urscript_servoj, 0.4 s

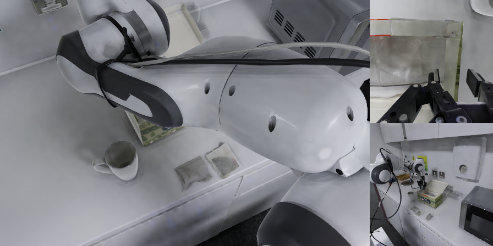R joints 7 23 10 -89 -3 111 12, 645 177 128, -2 0 -100, -9 100 0, 44. Camera 178 233 785, 46 -20 -86, -40 -92 0
servoj([0.1158, 0.3994, 0.1753, -1.5528, -0.0483, 1.9362, 0.2043])
rq_move(128)

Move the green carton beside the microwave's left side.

servoj([0.1158, 0.4064, 0.1738, -1.6132, -0.0540, 2.0214, 0.2107])
rq_move(129)
